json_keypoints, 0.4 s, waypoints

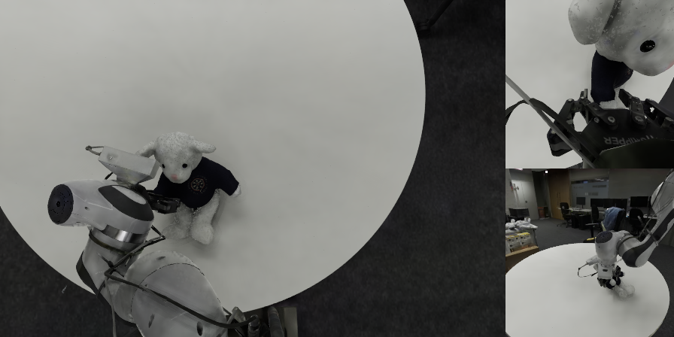R 511 48 86, 8 -36 -93, -34 -89 32, 73. Camera 419 -162 1243, 13 0 -99, -4 -100 0
{"arm": {"points": [501.9, 91.3, 197.7, 526.9, 89.1, 71.5, 495.6, 6.8, 101.0]}}

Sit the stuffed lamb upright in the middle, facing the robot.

{"arm": {"points": [500.2, 92.8, 202.0, 527.2, 97.8, 73.4, 491.5, 2.3, 107.1]}}
